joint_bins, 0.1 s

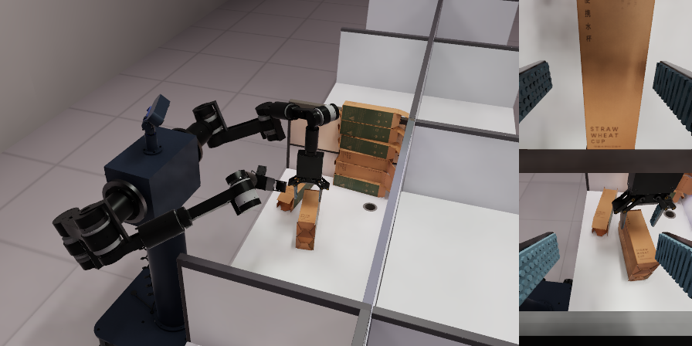R joints 25 69 -61 148 75 -53, 468 45 332, -7 79 -61, 99 10 2, 81. L joints -23 71 -51 79 -110 44, 541 257 147, 0 2 -100, 97 22 0, 83. Torso joints 27. Base. Head 23 42. Camera 994 -1203 1304, -34 75 -56, 91 41 0

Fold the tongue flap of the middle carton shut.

128 128 128 128 128 128 254 121 121 114 121 124 119 255 128 128 128 128 128 128
